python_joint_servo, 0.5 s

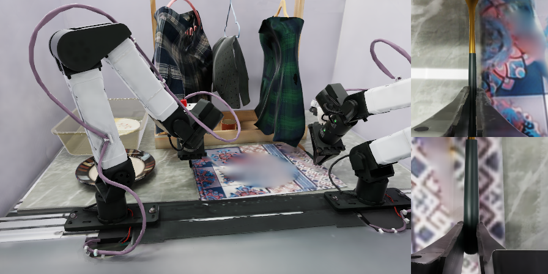R joints 16 42 15 -24 10 13, 193 -269 36, 64 2 -76, 3 -100 0, 13. L joints -62 81 24 7 -51 -42, 229 122 50, 88 1 -48, 2 -100 1, 7. Camera -544 151 439, 91 -9 -39, -10 -99 0
right.servo_j([0.287, 0.737, 0.254, -0.411, 0.166, 0.220])
right.gripper.move(0.013)
left.servo_j([-1.076, 1.418, 0.426, 0.126, -0.897, -0.737])
left.gripper.move(0.007)

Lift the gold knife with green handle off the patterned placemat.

right.servo_j([0.299, 0.709, 0.302, -0.485, 0.172, 0.228])
right.gripper.move(0.000)
left.servo_j([-1.088, 1.425, 0.450, 0.099, -0.925, -0.766])
left.gripper.move(0.000)
